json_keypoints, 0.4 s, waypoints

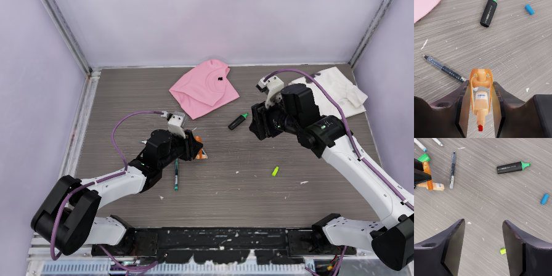R 296 -112 246, 63 50 -59, 56 -82 -10, 48. L 305 79 115, 72 -58 -38, -48 -82 33, 25. Camera -159 15 966, 49 3 -87, 0 -100 -3
{"right": {"points": [221.1, -172.2, 317.7, 277.1, -84.0, 249.8, 315.3, -139.5, 243.0]}, "left": {"points": [218.0, 148.1, 160.9, 294.1, 60.5, 122.8, 315.7, 97.2, 108.1]}}

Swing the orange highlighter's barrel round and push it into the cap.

{"right": {"points": [214.1, -128.3, 300.0, 263.5, -34.9, 233.7, 309.3, -84.4, 232.5]}, "left": {"points": [233.6, 128.8, 183.4, 319.8, 44.8, 182.4, 328.7, 56.4, 168.8]}}
